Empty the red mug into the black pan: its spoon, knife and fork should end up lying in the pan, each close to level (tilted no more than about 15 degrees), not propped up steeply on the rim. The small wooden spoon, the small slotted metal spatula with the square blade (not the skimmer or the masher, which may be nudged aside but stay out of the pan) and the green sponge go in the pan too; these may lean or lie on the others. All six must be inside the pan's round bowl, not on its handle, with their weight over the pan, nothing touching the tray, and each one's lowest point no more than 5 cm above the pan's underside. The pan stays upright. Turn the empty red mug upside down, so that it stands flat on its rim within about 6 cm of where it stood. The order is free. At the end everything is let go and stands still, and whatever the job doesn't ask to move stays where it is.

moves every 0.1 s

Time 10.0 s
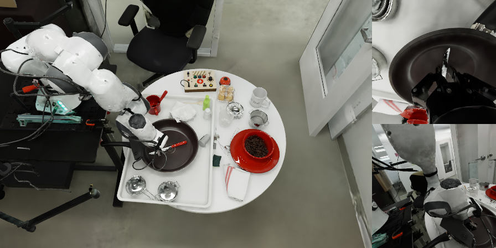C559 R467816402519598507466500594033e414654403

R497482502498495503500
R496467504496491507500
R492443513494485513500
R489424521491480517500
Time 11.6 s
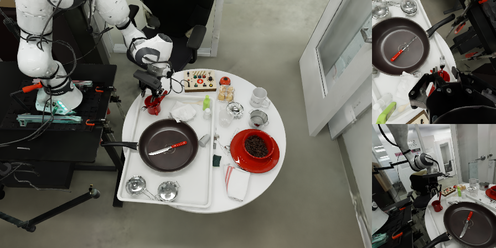C559 R450775456468591472414485549050e404619458

R501511513499496504500
R503510507500497503500
R503509505
R503508504
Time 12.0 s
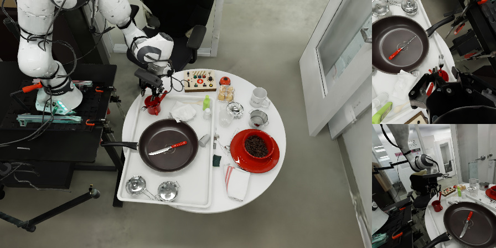C559 R450776458467590470413484548050e405621460

R503508505
R503508505
R502508504
R502506503
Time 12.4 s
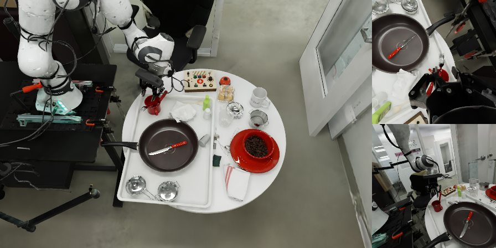C559 R450778459467589470413484547050e406622460

R501503501
hold
hold
hold
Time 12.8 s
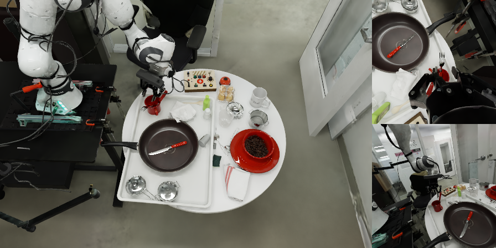C559 R451779459467589470413483547050e407623460

hold
hold
R499498500
R499498501
